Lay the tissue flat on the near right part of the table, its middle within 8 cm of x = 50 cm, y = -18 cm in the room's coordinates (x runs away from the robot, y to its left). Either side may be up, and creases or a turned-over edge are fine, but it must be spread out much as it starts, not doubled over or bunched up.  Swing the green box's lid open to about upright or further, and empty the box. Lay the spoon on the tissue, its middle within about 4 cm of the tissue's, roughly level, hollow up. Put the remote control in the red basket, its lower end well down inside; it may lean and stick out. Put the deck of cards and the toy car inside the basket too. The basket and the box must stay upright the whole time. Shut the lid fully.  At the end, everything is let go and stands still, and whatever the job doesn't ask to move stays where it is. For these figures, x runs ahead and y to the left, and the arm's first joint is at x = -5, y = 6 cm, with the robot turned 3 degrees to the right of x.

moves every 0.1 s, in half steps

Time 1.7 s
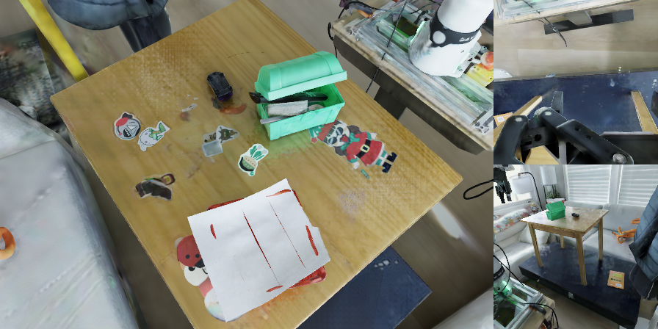C564 R600594372504597524553518417087e663533453

R483500476500490506500
R464500456502480512500
R432500414505462524489
R408496383508448533489
R388494354510438539482
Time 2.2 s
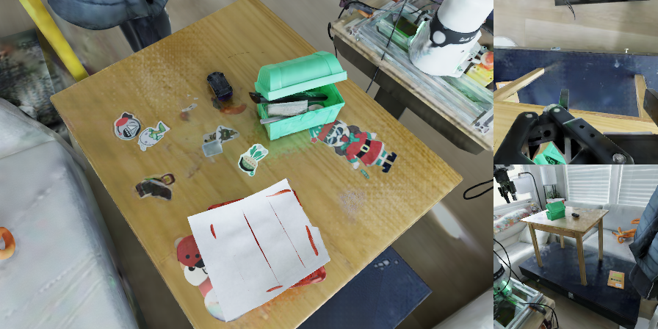C564 R591595361486596523563527427076e659531449

R378494338512434538491
R376496331512432538484
R372496327512430538492
R372500327513430540485
R372504327513430540492
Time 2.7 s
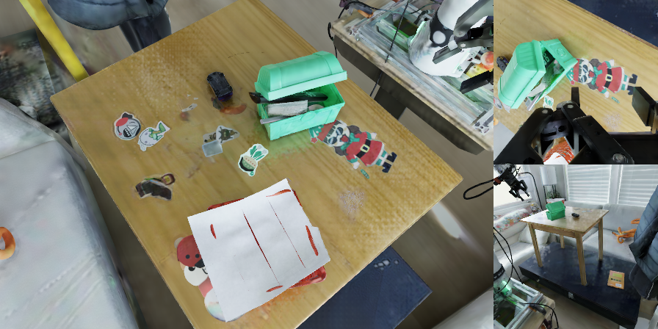C564 R569595332451586515577551460053e645528434

R378508332512434538489
R380512337512436538495
R382518341511438536491
R382522343509438537495
R386526346509438535492
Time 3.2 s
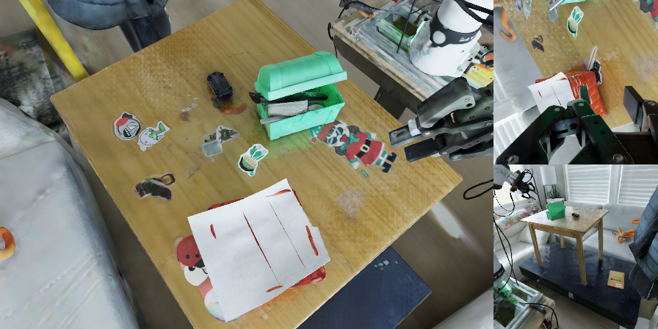C564 R548599304428569495569572494040e630530420

R386528348509440535500
R402526368509448529494
R415522386507456525500
R441510421506472515500
R464498449503484509500
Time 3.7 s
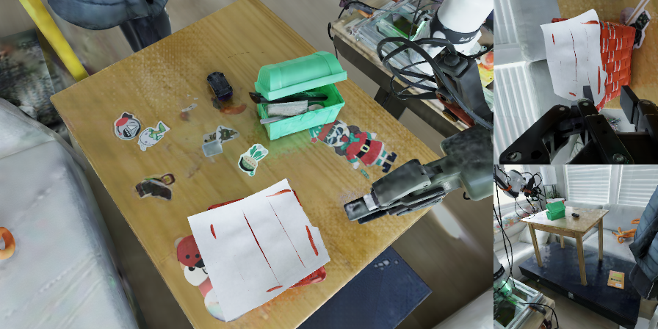C564 R533606285421557477555582515034e616535409

R481488471501490504500
R489482481500494504500
R493482486500494504500
R492486490
R493492492
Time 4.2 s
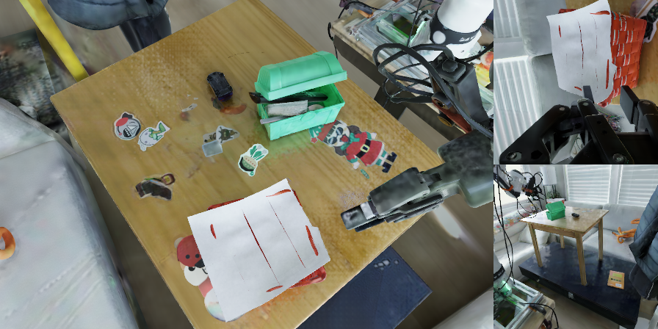C564 R532604283421556475554583516034e615536408

R494496496
R495500498
R496502500
R497502499
hold
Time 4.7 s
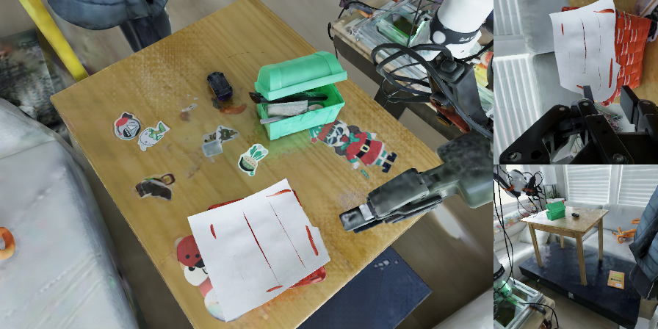C564 R532604282421556474553583517034e614536408

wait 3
R483516494
R465532487
R456542484
R454544481
R459538481
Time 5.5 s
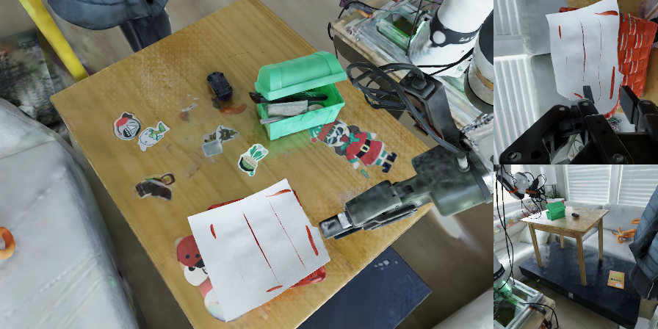C564 R526609281421556475552583519034e610538405

R465528481
R479516484
R490506489
R497500492
R502498495
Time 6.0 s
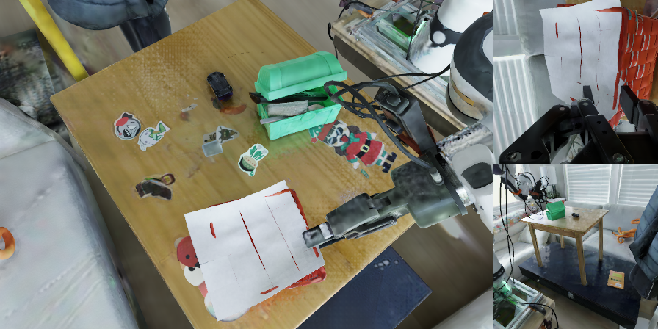C564 R522612279421556475553583519034e607541403

R503496497496502500466
R504498499497502499466
R504500499497502499469
R504500500499502498478
R504500500500502500487
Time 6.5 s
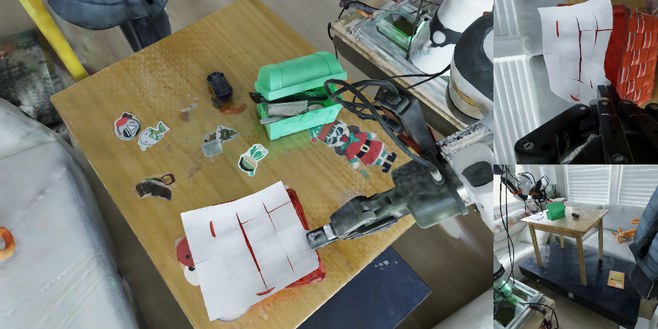C564 R522612279421556474553583517004e607541403

hold
hold
hold
R499472503
R500444504
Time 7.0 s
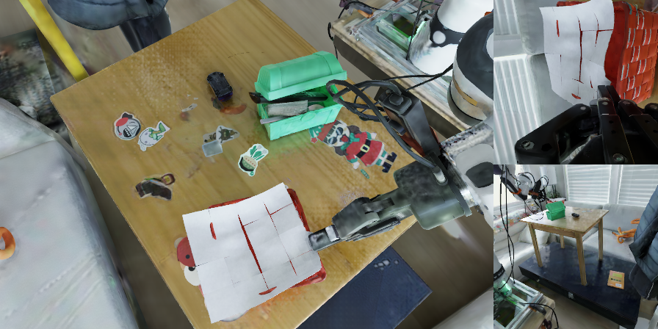C564 R522612278421556474553583517004e607541403

R499410509
R504384516
R509364535507488495497
R510356552510474492497
R510368562509466490497
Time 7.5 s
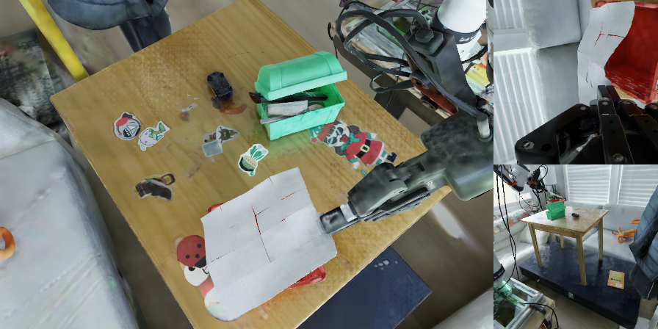C564 R522592278424558471555582518004e611537407

R508386567510466492497
R511436558509476495497
R515476539508484497497
R517504524506490500497
R514514514504492500497
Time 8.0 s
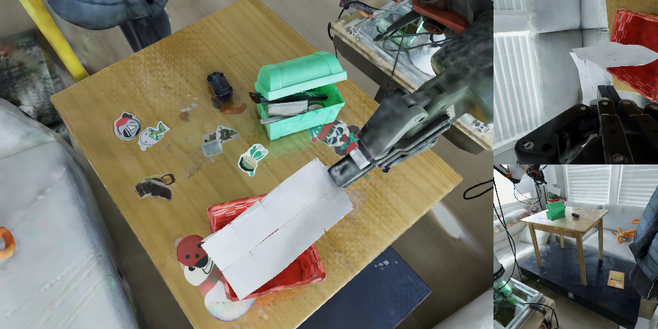C564 R522577285430561463555579527004e617532416

R509512514504494499497
R506506515
R506502515
R504498511
R505498507
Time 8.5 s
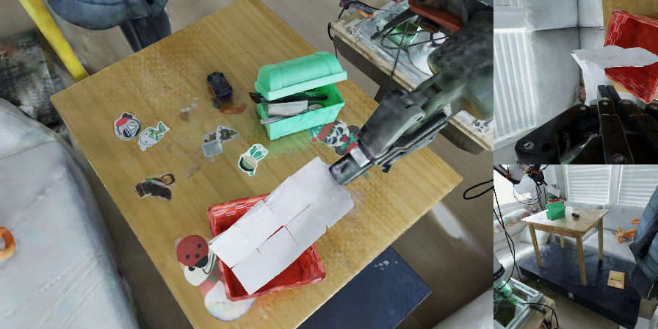C564 R523578287431562462554579529004e618532417

R503498503
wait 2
R497502497
R497502497
R499500496
R499500496
R499500496
R499500496
R499500496
R490500525
R480498556500498500497
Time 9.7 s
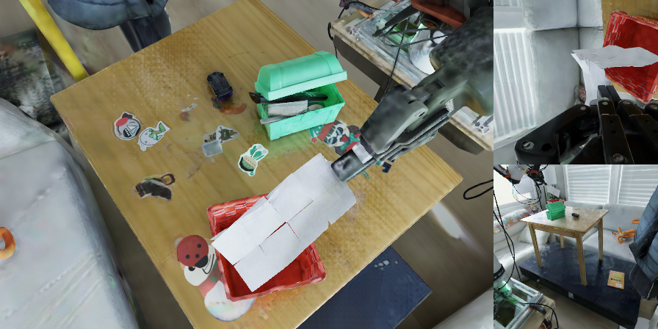C564 R523578288432562462555578529004e620531418

R465498609502496499497
R457494654502494499497
R455494689504494500497
R458496705505496502497
R466504709505496502497
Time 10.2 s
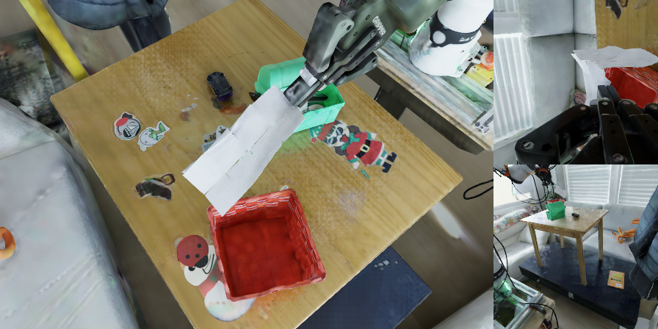C564 R511578313435564459555577532004e628528427

R474512706504494500497
R477522698504492499497
R479528691504490499497
R479532685501490497497
R478534678501488497497
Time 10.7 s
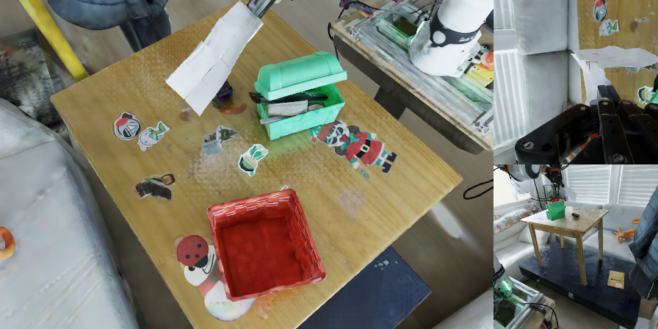C564 R501581352436565459554576536003e637527440

R478534672500488496497
R477534668500488496497
R477536664500486496497
R478542660500486494497
R478548655499484492497
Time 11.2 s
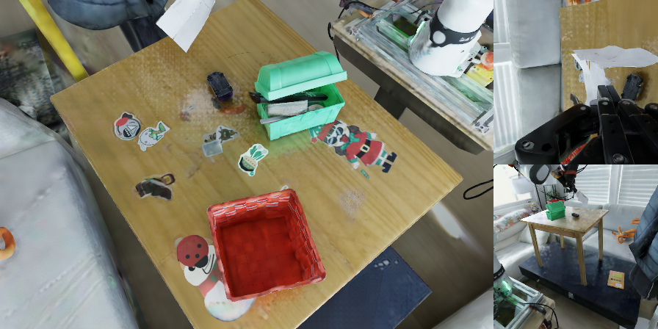C564 R491587388437565458553576539003e637529456

R477552651499484492497
R476556648499484492497
R473558642499482492497
R489568602497484492497
R504578563497486492497
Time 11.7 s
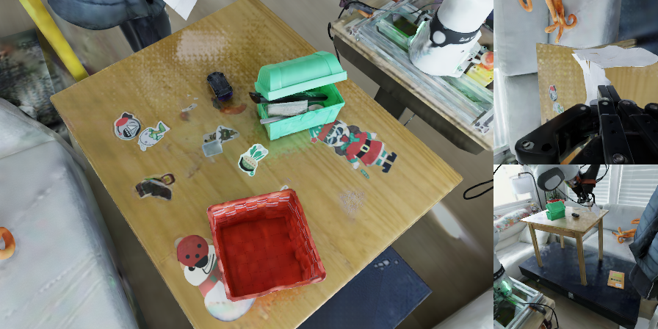C564 R485598420440567457553574542003e636533468

R533576496496488495497
R557572451496490495497
R570562423497492497497
R578554416497494499497
R580552422
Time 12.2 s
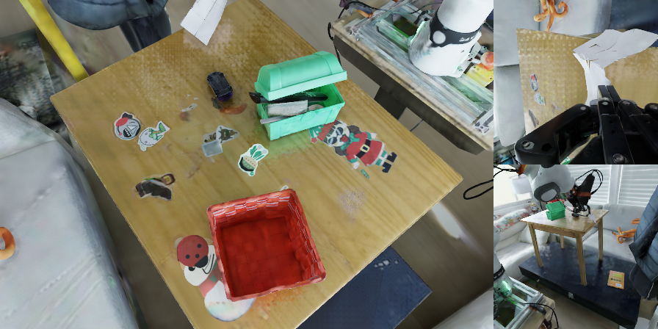C564 R494610413443568454552573545003e636534472

R582554433
R578560446
R576562453
R564564466495500498497
R556562473495500498497
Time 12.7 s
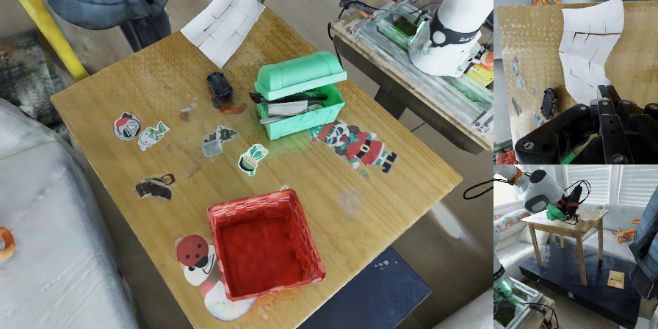C564 R505621406443569455551573546003e638534472

R545560477495500498497
R539562479492498496497
R527544480493496498521
R519524482495496498521
R511508483496496500519
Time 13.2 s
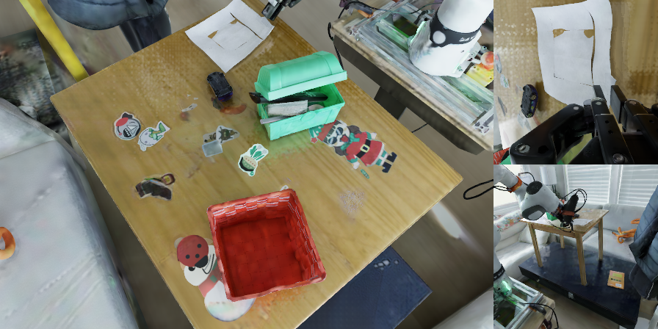C564 R510631405443569455553572544018e635536474

R507500485496496500510
R507500485496496500500
R507500485496494500500
R507502485
R505500490
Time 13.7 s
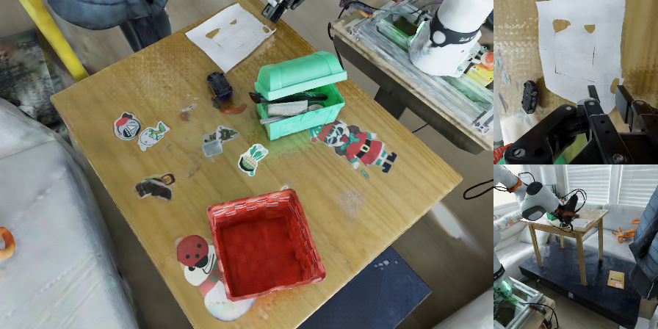C564 R511631403444568453552573544024e634536476

R502500495
hold
hold
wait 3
R509484507
R520466514501502497500
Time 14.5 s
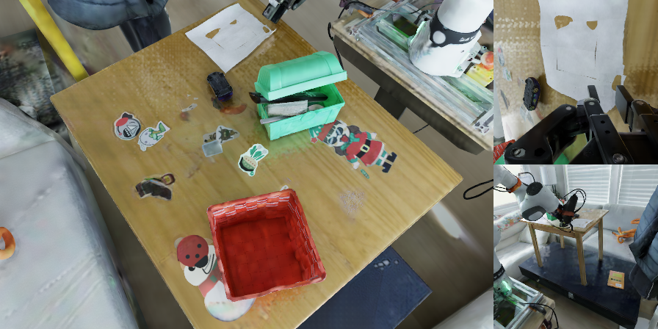C564 R511630403444568452551574544024e635537476

R500444489505506485519
R479428465507510474519
R450430435511514462527
R427442418517516453519
R411466403525522440510
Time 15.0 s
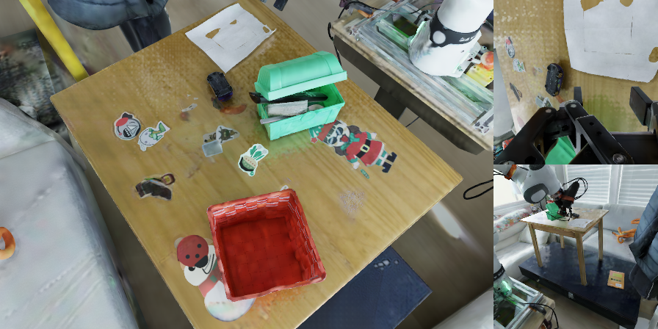C564 R509615394455576454564564544053e639532465

R399482392531526427500
R391494384536530423500
R407506409530524442500
R406508402527524445500
R429514417520518456500
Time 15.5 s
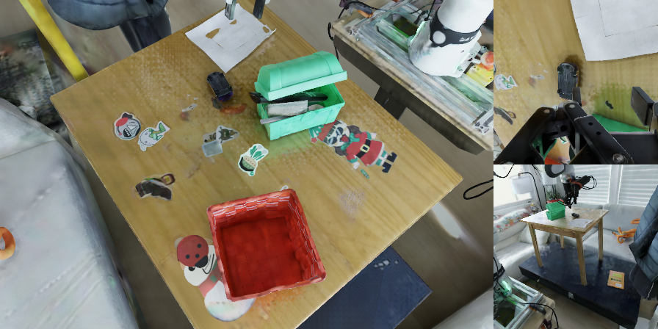C564 R498610380481593469585531542054e622528438

R433518410518518451500
R432528402518520444500
R440552413514516457500
R446580424511510472500
R462576444507506485500
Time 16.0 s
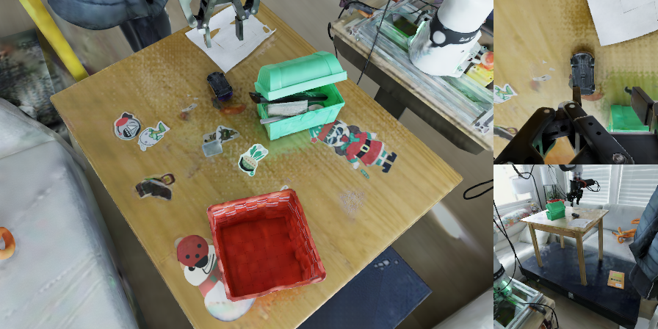C564 R489615367503598480593504536054e602538415

R481554460502504489500
R490524474499504492500
R496506478497504492500
R501504478495506493500
R501508478495506493500
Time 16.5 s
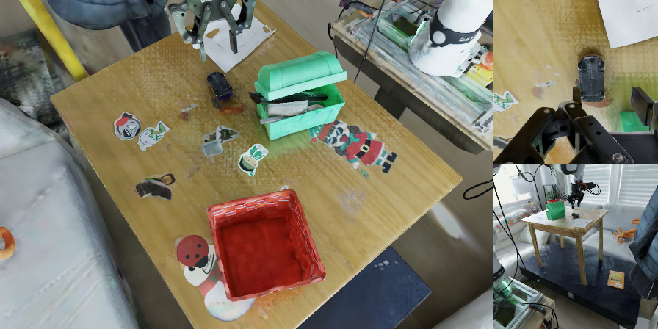C564 R487618365505598481593502536054e599541411

R501512480495504493500
R500514487
R497510492
R497506497
hold
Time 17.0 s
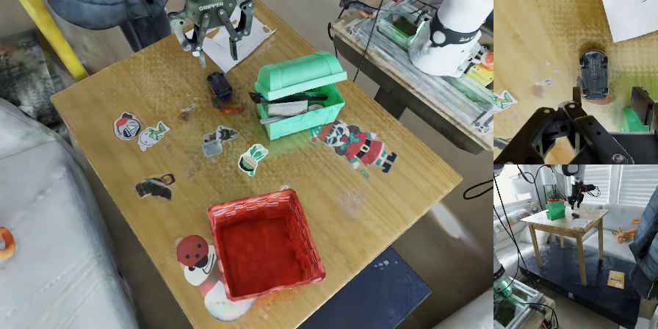C564 R487620363508598480594500534054e597543411

hold
R503496501
R503496501
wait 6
R501524497500490500500
R497548492500480500500
R498566490500478500500
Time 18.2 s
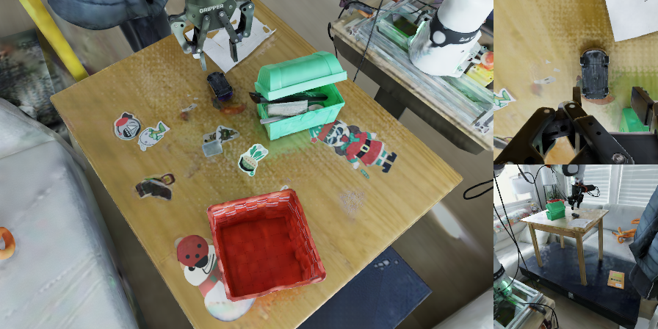C564 R487622362509598480593499538054e596543410

R496578489500480500500
R493578488501486502500
R491574486500492504500
R490552489500494504500
R491534493498494505500
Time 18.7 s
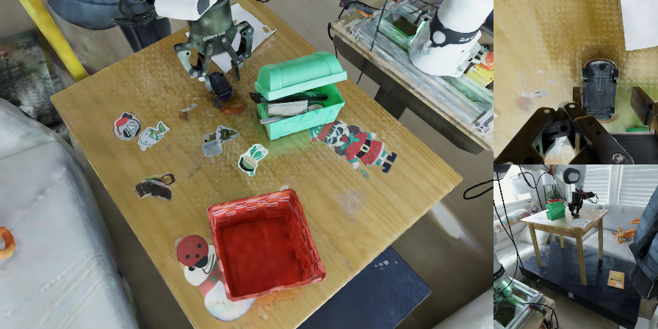C564 R488633360512598482591497542054e594546408

R490518497498496505460
R489510498498496505460
R489510500498496505460
R490510497498496505460
R493510498498496505466
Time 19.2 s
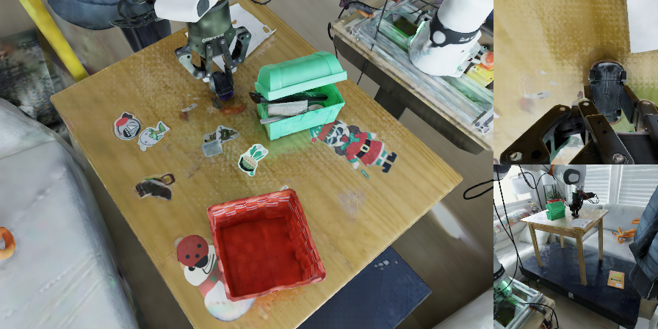C564 R487633360511598482590498543033e593546408

R496510500499498503467
R495484504499498503467
R495458508
R496420512
R496384512
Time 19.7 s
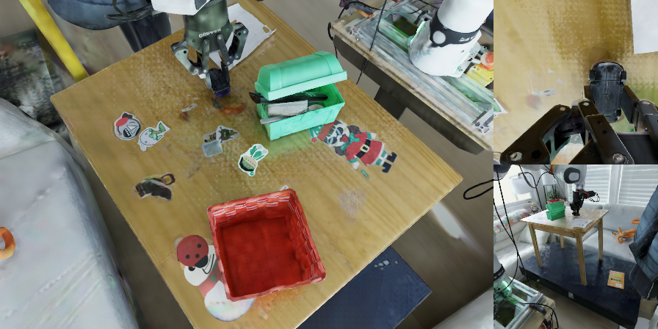C564 R485629360509598480590501544033e593545409

R502348512
R505328513
R507342512506502498490
R506366511508504497490
R503416509509504497490
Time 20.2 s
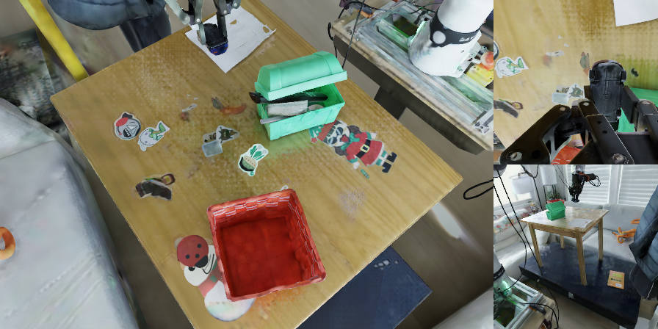C564 R486603361508597477589503546033e594543413

R503458508509504497490
R500484506509504497490
R500496506509504497490
R498498507509504497490
R499496509509504497490
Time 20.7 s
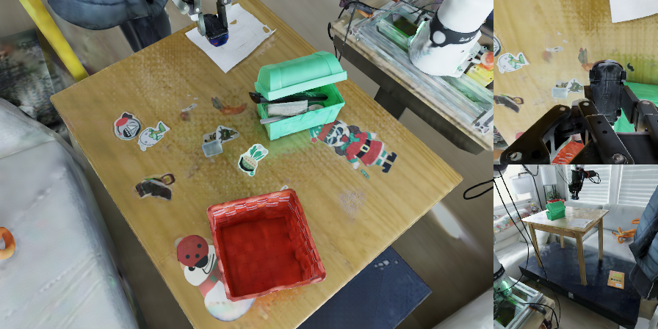C564 R486600361509597478589502545033e594544413

R498494507508504499490
R497494503506502500490
R498496501
hold
hold
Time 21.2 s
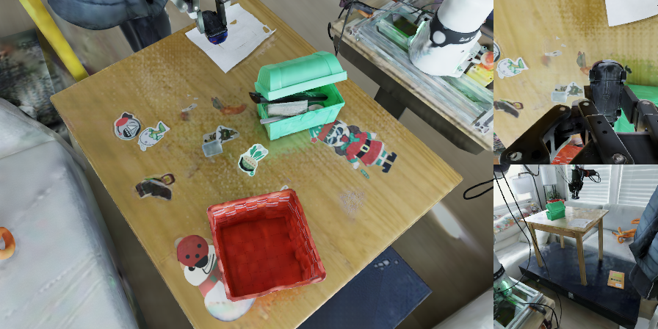C564 R486599362509598482590500544033e592545412

hold
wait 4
R512498470498510501490
R521496441496522501490
R536492389494540502490
R547488350492552503490
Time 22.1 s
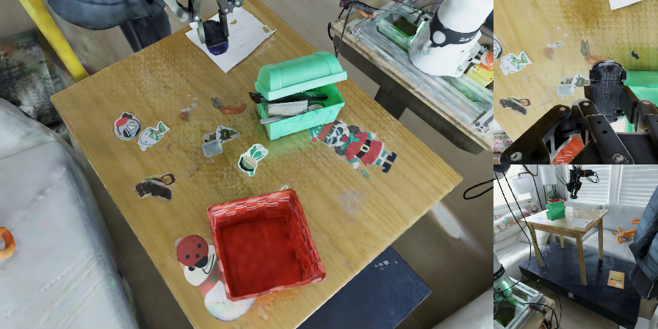C564 R487599356508598481593499536033e593545411

R559488325492560503490
R565490318491566503490
R563498323491568503490
R561504330491570503490
R558514334491570503490
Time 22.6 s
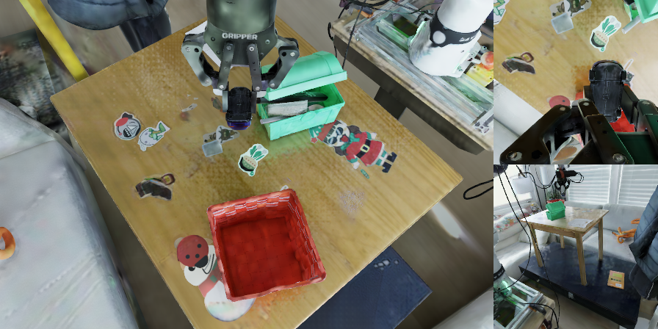C564 R499597318497597475600501493033e600545401

R554522333491570503490
R545534334491570505490
R538542332491570505490
R515566362496552506490
R495588389498534505490
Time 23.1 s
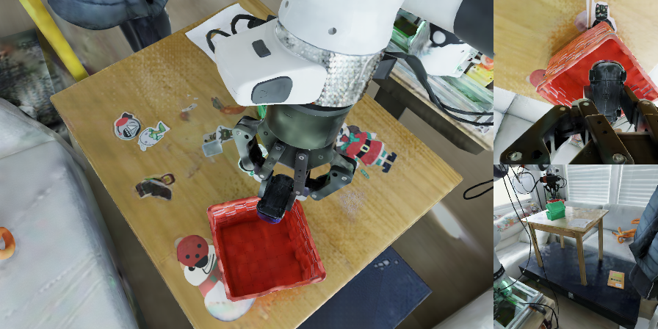C564 R510604288487596474589500455033e604551390

R472604423500518504490
R460612444500510504490
R460600455500506504490
R465588457
R473568461
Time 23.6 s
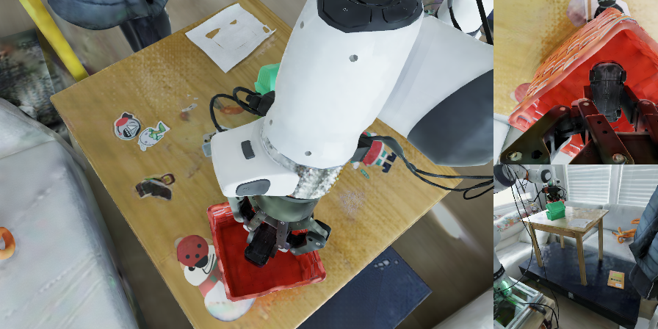C564 R506625280485596477586502450033e600562382

R478556463494502502490
R485532471494500502490
R489512476494500502490
R493498481492500503514
R496492482492500503510
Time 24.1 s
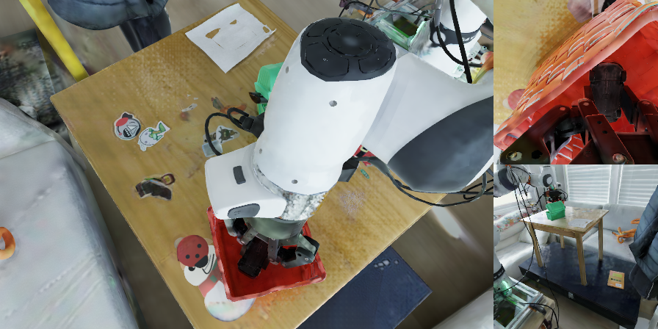C564 R504631278484596477586502450035e598566380

R496494484494500502510
R500496487494500500505
R500498489
R500502494
R499504496
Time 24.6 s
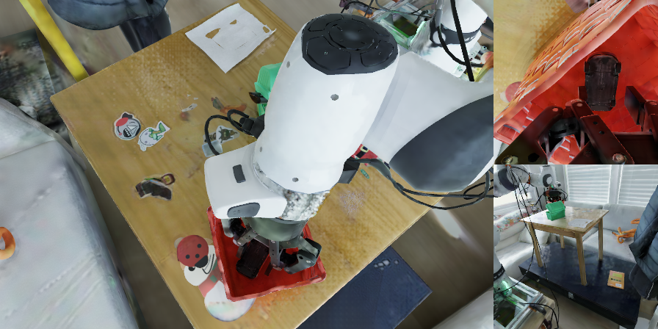C564 R504630276484595475586501449043e598566380

R500504500
hold
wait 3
R505476509
R511452517
R517416528
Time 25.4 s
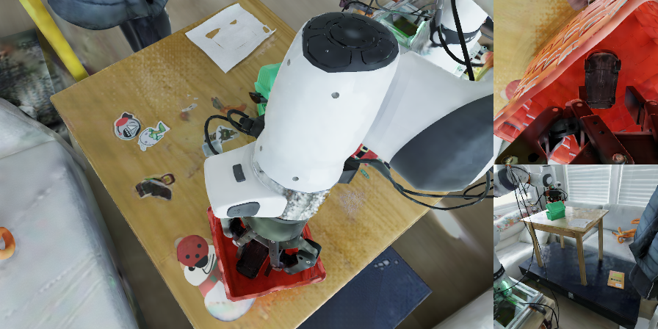C564 R503628276483595474586501449043e598565380

R523388540
R541374570504506499500
R553370598506514498500
R576414636512536491500
R597458665513554484500
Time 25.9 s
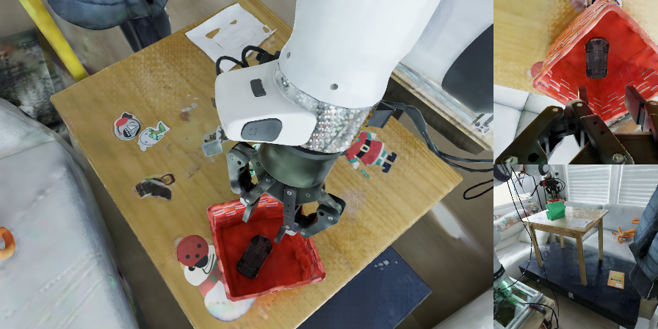C564 R507607285480594474581501442043e604553389

R612498682516566481500
R620520692516572479500
R620528692513572478500
R619526690511572479500
R607522669510562481500
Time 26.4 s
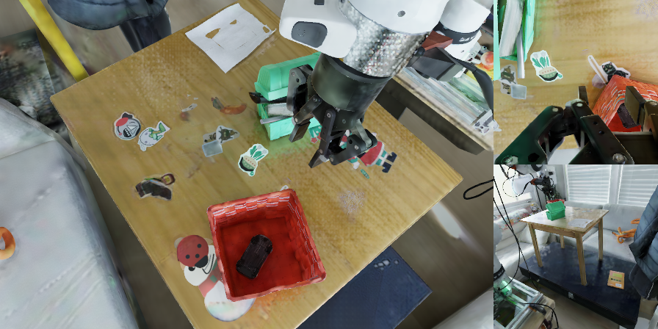C564 R522608312482598489550499413043e617536406

R595518648509552484500
R570514604507534489500
R549510569506520493500
R532510546505512496500
R521508533506508498500
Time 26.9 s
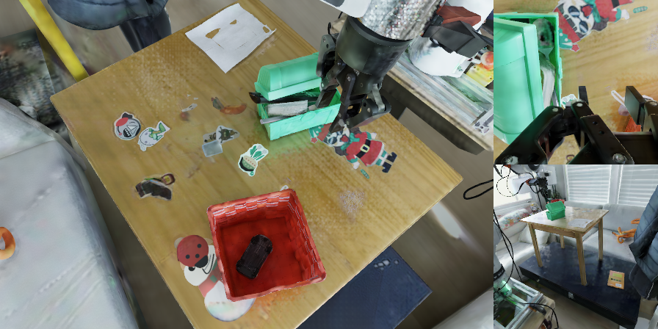C564 R531609325486599493534498406043e621531418

R514508527506506498500
R511504524506504498500
R512502521
R508498516
R506496511
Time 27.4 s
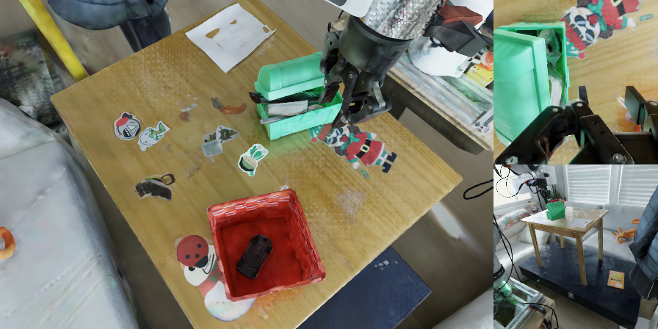C564 R532610328487599495532500405043e621530420

R502498506
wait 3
R499502496
R499500496
R497500497
R497500497
R497500497
R497500497
R497500497
R494524500501496502500
R491546503501494502500
R487550516501492502500
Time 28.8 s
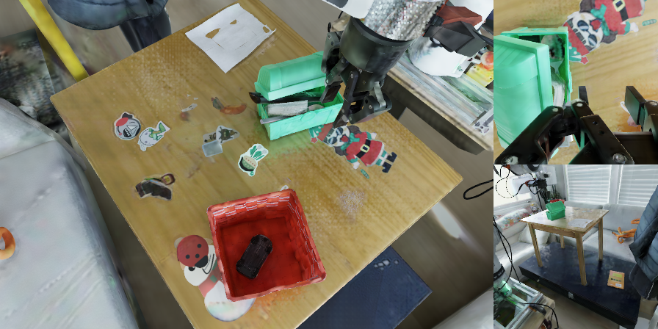C564 R533612329487599496533501406043e621530420

R481544524499492503500
R477516530496492501500
R476492532496494501500
R479470535496494501500
R482456539494496502500
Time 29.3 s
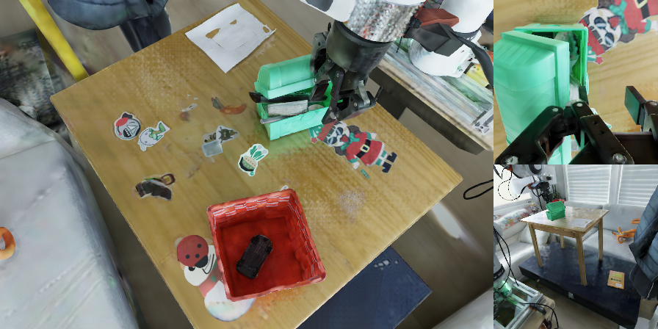C564 R530614334487599497534501406043e621530422

R481450554496496501500
R480450567
R475462584
R472474591
R454484577473488501500
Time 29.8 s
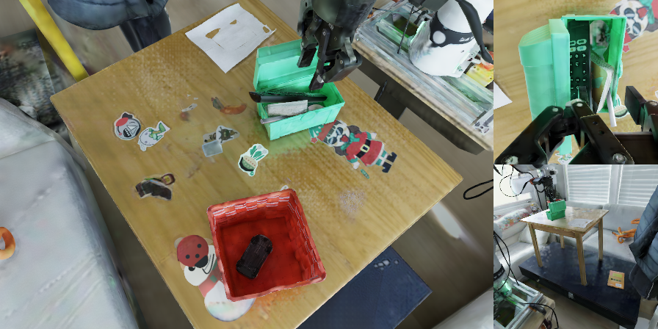C564 R524607345486599495534501406043e621529429

R439490559448480502500
R427498533423472505500
R423504522411470507500
R433516508412472509511
R455516500437482508511
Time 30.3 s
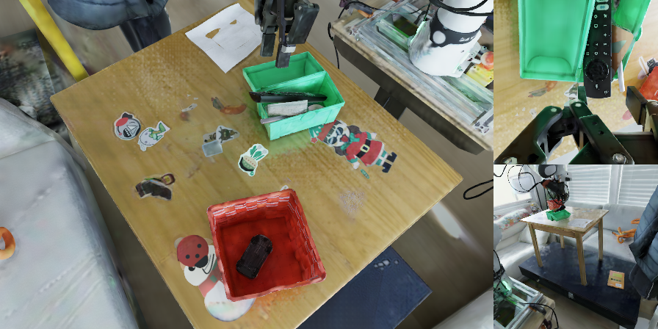C564 R510607351490586450547460421049e621528437

R461524487444484510509
R469518479459488511500
R472516483474494512500
R478514493491498510500
R486506497496500508500
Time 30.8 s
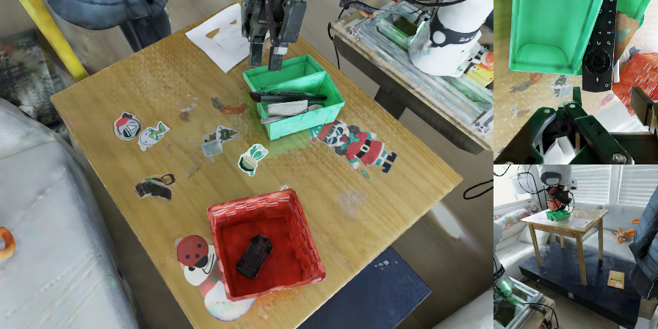C564 R507610349492574433553446434054e618529435

R487500499498502505500
R485498501498502505500
R484498502498502505500
R486500503
R490500502
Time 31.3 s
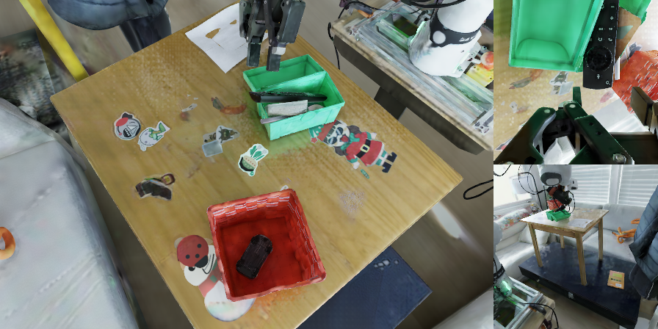C564 R506610349491573432554447435054e618529435

R494502500
hold
hold
hold
hold
